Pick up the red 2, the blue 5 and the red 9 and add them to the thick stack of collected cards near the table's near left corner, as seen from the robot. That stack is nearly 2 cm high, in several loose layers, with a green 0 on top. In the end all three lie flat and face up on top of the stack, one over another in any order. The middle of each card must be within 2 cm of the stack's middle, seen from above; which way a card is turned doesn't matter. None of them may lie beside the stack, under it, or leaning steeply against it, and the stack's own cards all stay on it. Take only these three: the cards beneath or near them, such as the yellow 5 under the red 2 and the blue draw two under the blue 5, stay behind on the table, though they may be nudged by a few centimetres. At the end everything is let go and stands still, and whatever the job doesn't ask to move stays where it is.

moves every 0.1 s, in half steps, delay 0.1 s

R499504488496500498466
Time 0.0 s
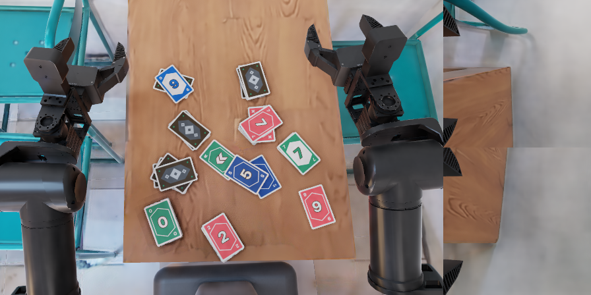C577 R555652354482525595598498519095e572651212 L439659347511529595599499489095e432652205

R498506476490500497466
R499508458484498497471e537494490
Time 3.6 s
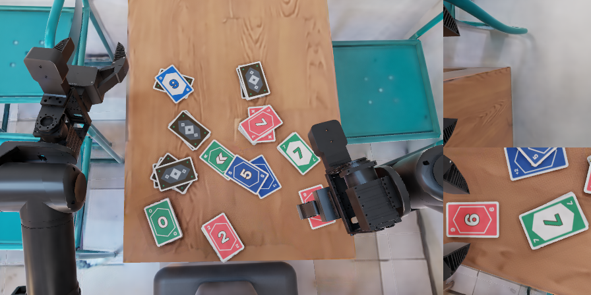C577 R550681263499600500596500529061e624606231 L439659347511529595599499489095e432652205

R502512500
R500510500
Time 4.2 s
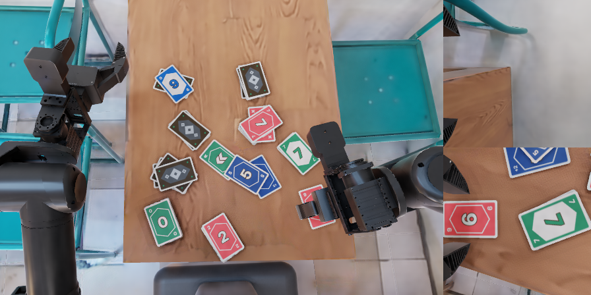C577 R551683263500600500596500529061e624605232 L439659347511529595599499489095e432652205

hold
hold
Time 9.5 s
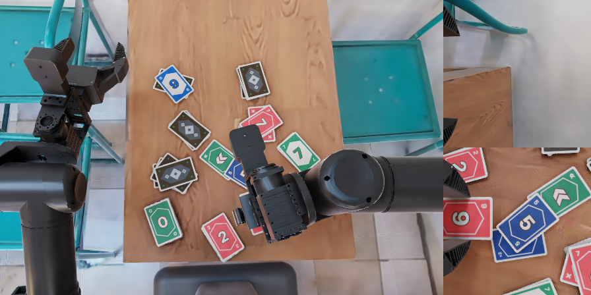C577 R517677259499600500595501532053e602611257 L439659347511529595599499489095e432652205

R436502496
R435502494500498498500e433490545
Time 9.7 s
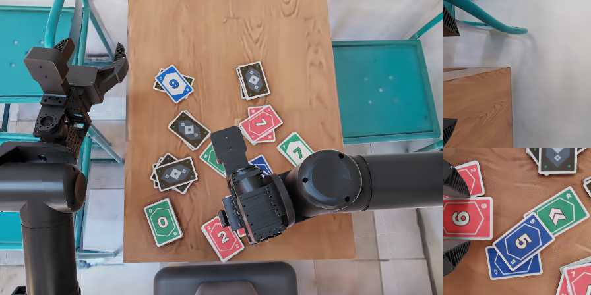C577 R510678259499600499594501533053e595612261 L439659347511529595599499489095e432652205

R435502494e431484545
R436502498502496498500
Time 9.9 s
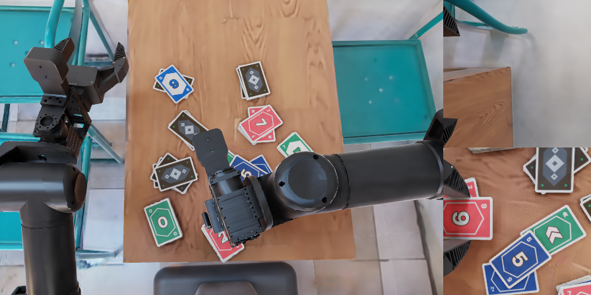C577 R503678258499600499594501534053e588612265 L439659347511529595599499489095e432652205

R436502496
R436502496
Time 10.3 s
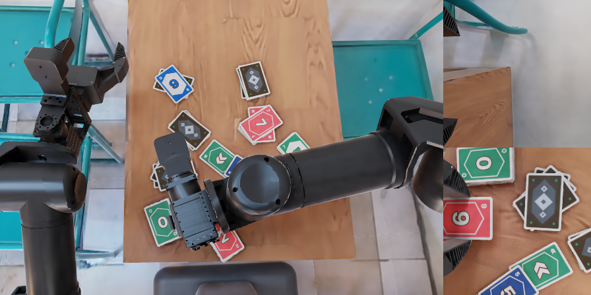C577 R489678257499600499594501535053e574611270 L439659347511529595599499489095e432652205

R440502502504496498500
R462502500
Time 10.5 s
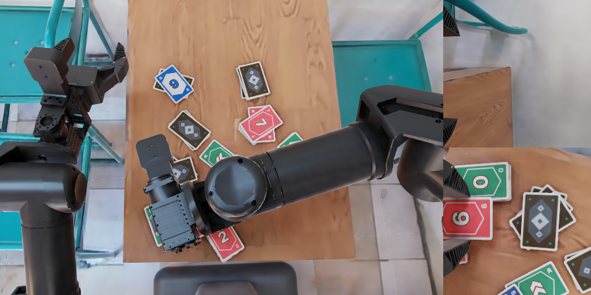C577 R483678256500600499593501536053e567608273 L439659347511529595599499489095e432652205

R470506498
R468510500e457464515
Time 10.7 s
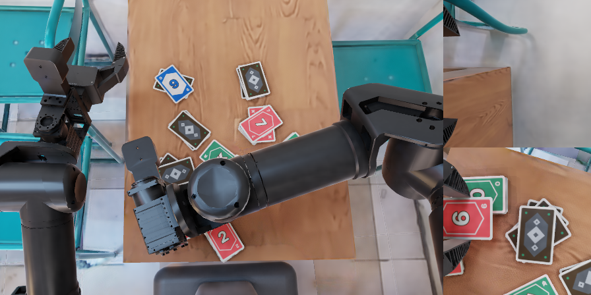C577 R479678256500600500593500537053e562607273 L439659347511529595599499489095e432652205

R466510496e455456517
R478506507
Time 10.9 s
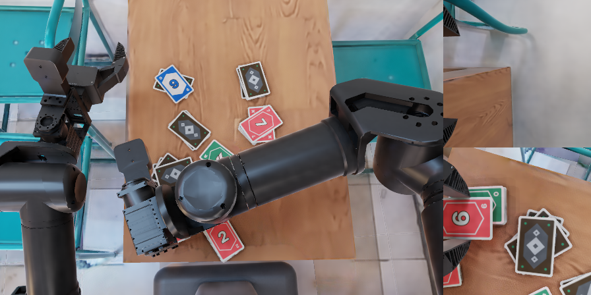C577 R475679255499600499593501537053e558605274 L439659347511529595599499489095e432652205

R486512503
R490514501
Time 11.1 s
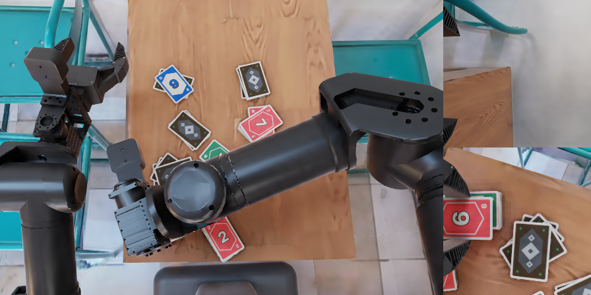C577 R473680255500600500593500537053e555603275 L439659347511529595599499489095e432652205

R492516499e484484505
R490514499500498500500e484482505
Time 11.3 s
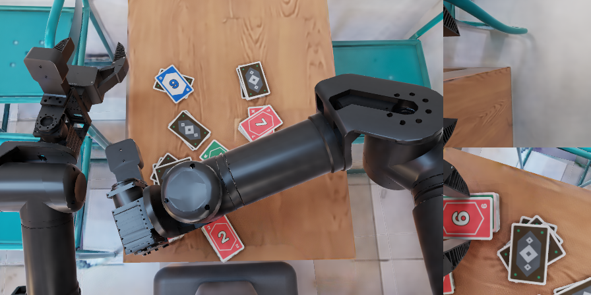C577 R472681255500600500593500537053e554603275 L439659347511529595599499489095e432652205

R496510504
R498512502
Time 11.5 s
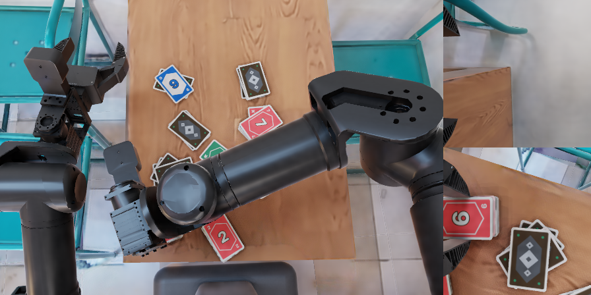C577 R471682255500600500593500538053e552601276 L439659347511529595599499489095e432652205

R498514502
R500510500
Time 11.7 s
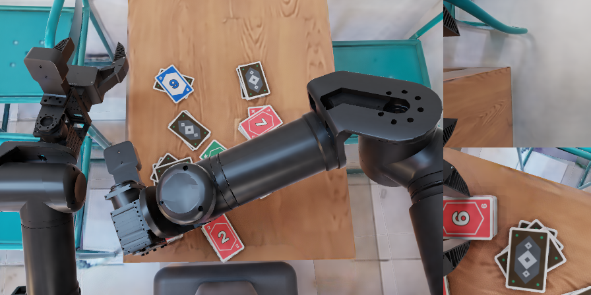C577 R471683255500600500593500538053e552601275 L439659347511529595599499489095e432652205

hold
hold
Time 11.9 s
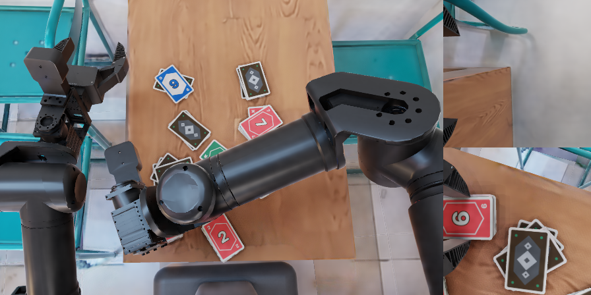C577 R471684255500600500593500538053e552602275 L439659347511529595599499489095e432652205

hold
R498502500500500500514
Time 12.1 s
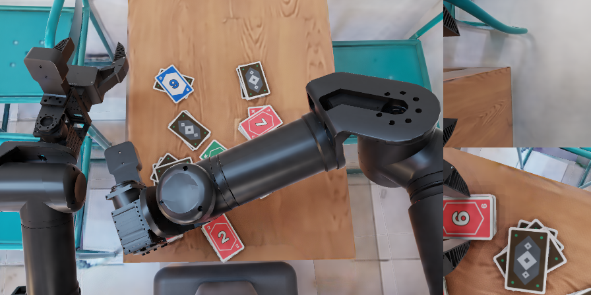C577 R471684255500600500593500538053e552602275 L439659347511529595599499489095e432652205

R498500500500500500508
R500500500500500500505
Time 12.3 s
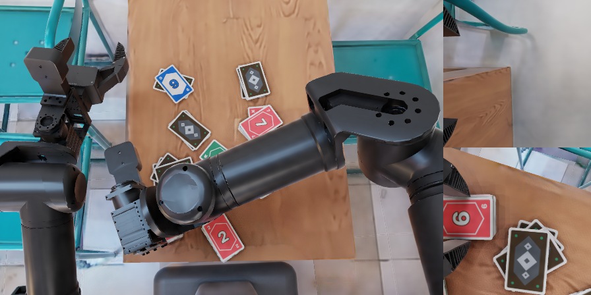C577 R471684255500600500593500538058e551602275 L439659347511529595599499489095e432652205

hold
hold
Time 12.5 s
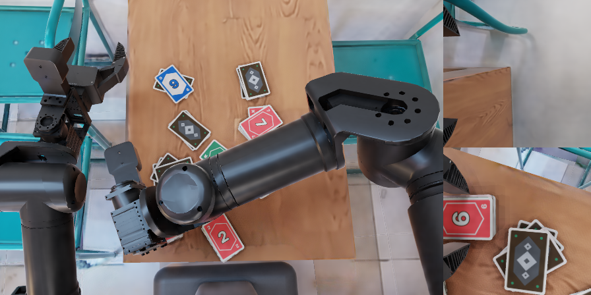C577 R471684255500600500593500538061e551602275 L439659347511529595599499489095e432652205

hold
R502488500
R504476502
R521472515500490500500
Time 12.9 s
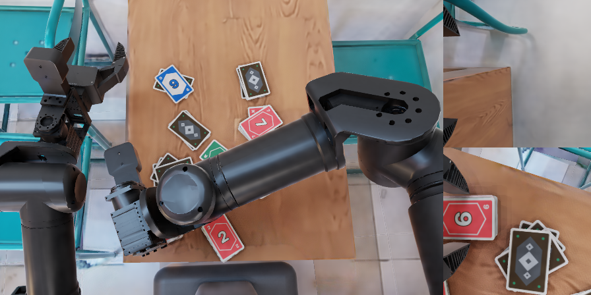C577 R471683255500600500592500538061e552601276 L439659347511529595599499489095e432652205

R538474528500484500500
R551486537500482500500
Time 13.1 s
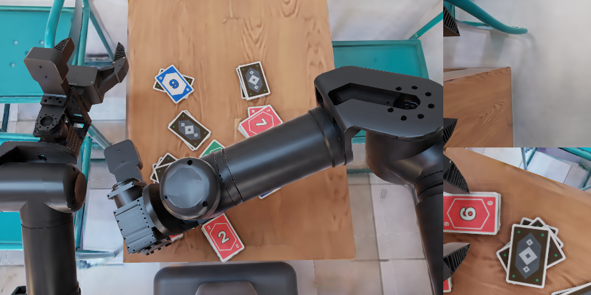C577 R474681256500600499590500543061e555599276 L439659347511529595599499489095e432652205

R555496536500478502500
R559502538502476500500
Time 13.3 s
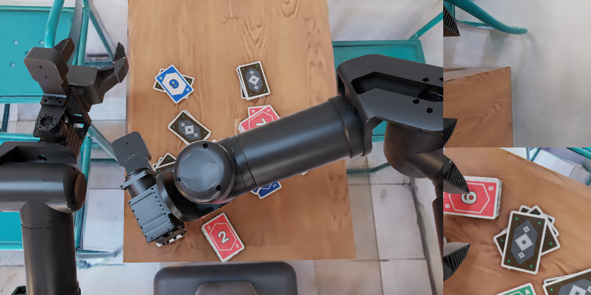C577 R479680260500600499587501549061e559596277 L439659347511529595599499489095e432652205

R561504538502478500500
R559504538502478500500
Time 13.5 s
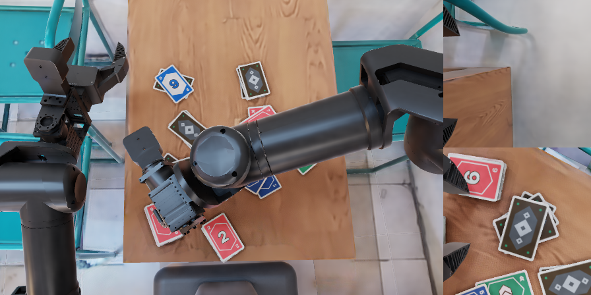C577 R485680263499600499582501557061e564593278 L439659347511529595599499489095e432652205

R561504540502478498500
R559504540500478498500
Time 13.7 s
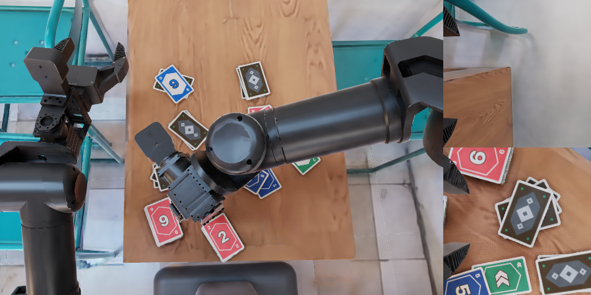C577 R492681266500600499577501564061e569591278 L439659347511529595599499489095e432652205

R559504540500480500500
R561504542502480500500
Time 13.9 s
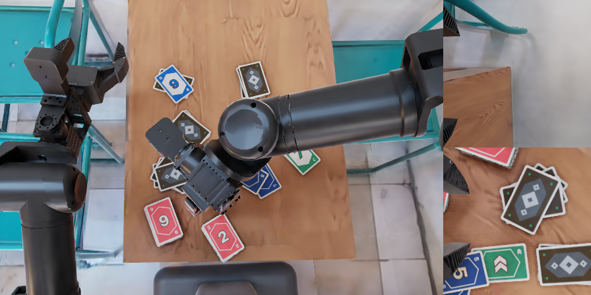C577 R497681270500600499571501571061e572589278 L439659347511529595599499489095e432652205

R559504538502478500500
R536500526502488500500
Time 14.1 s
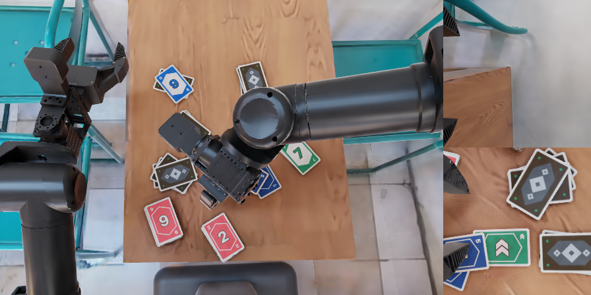C577 R504682273499600499564501577061e576587278 L439659347511529595599499489095e432652205

R527504520502492498500
R529508520500488500500
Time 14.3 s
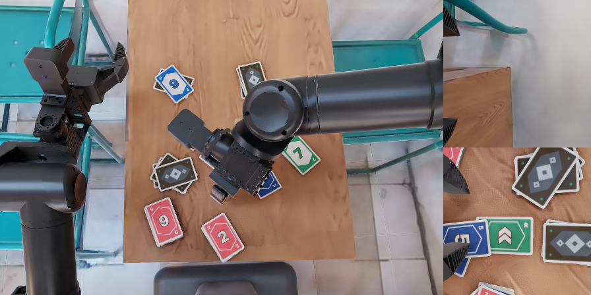C577 R507682276500600500561500579061e578586277 L439659347511529595599499489095e432652205

R532508522500490500500e520508493
R523504519500492500500e516510495
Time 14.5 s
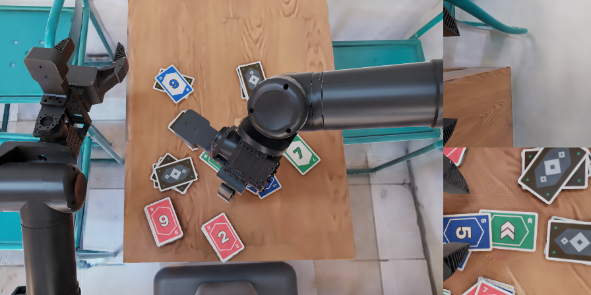C577 R510683278500600499557500582061e579586277 L439659347511529595599499489095e432652205

R513510509
R509512507500498500500
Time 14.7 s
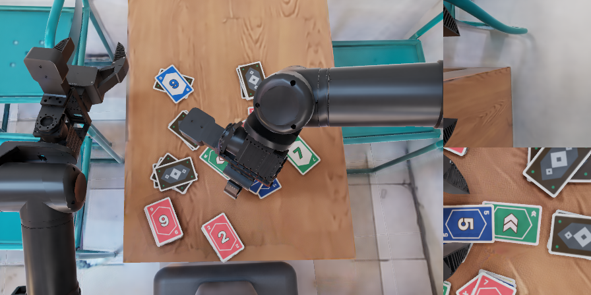C577 R513684279500600499555501584061e581587276 L439659347511529595599499489095e432652205

R508512505500498500500
R506512506500498500500
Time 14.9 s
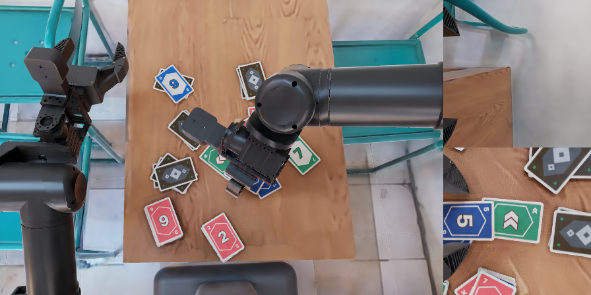C577 R513686279500600499554501584061e581588276 L439659347511529595599499489095e432652205

R506508506
R502508504
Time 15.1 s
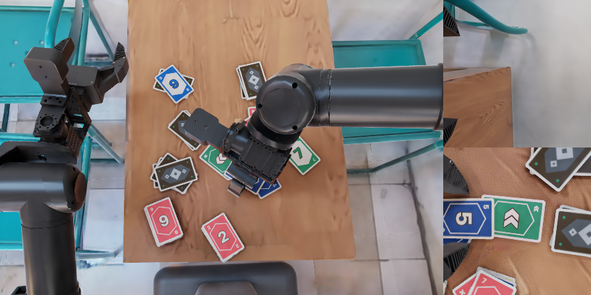C577 R514687280500600499553501585061e581589276 L439659347511529595599499489095e432652205

R500510502
R500508500
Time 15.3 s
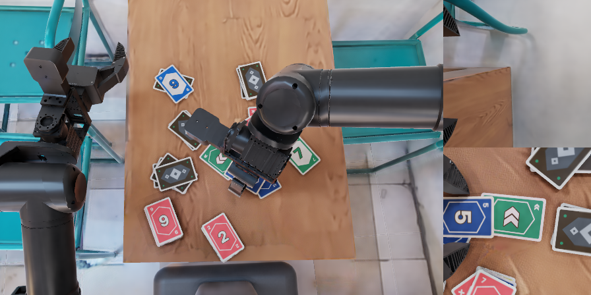C577 R514688280500600499553501585061e581589276 L439659347511529595599499489095e432652205

R498504500
R498502502
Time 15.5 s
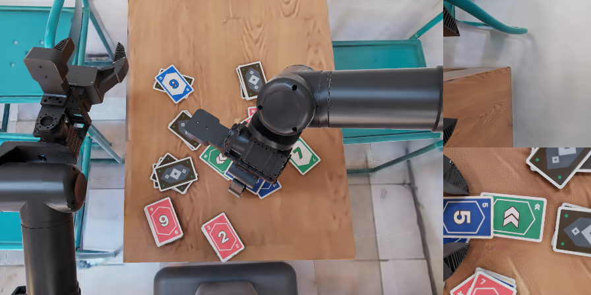C577 R514688280500600499553501585061e581590276 L439659347511529595599499489095e432652205

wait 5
R500500498
R498500496
hold
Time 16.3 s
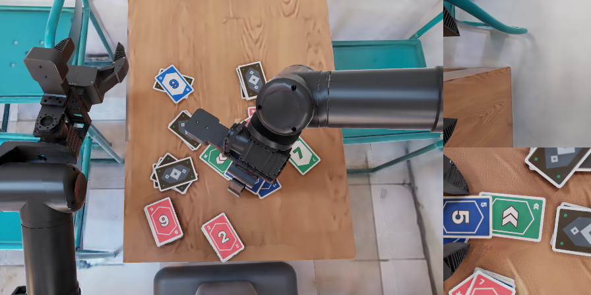C577 R514689280500600499554501584061e581590276 L439659347511529595599499489095e432652205

hold
hold
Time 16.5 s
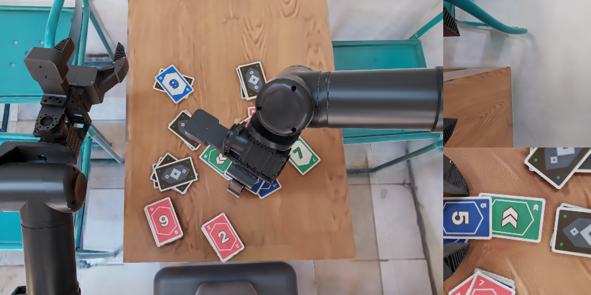C577 R514689280500600499554501584061e581590276 L439659347511529595599499489095e432652205

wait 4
R500502500
hold
hold
hold
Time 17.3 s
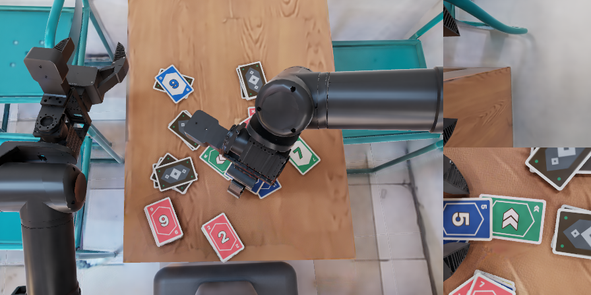C577 R514689280500600499553501584061e581590276 L439659347511529595599499489095e432652205

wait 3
R500500500500498500489
R500500500500498500489
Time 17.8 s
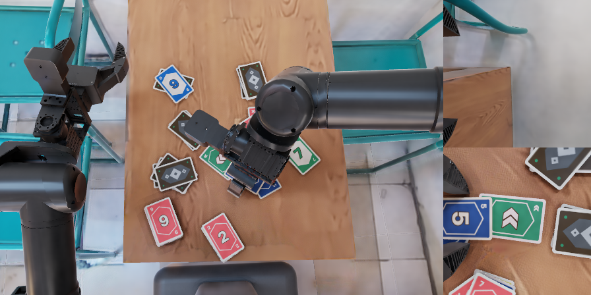C577 R514689280500600499553500585060e581590276 L439659347511529595599499489095e432652205

R500500500500500500491
hold
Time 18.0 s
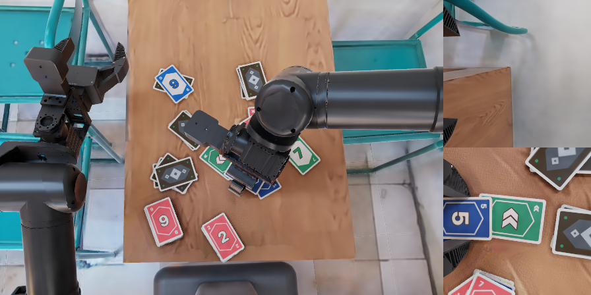C577 R514689280500600499553500585053e581590276 L439659347511529595599499489095e432652205

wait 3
R500490500
R500480500
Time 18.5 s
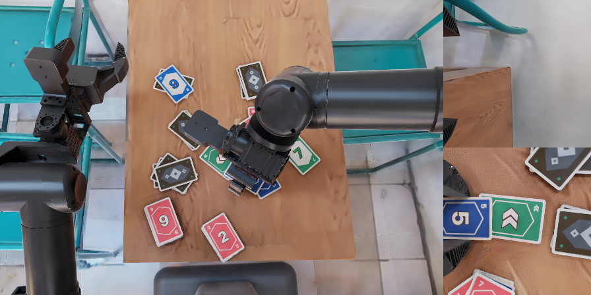C577 R514689280500600499553501585053e581590276 L439659347511529595599499489095e432652205

R500466502
R502456504
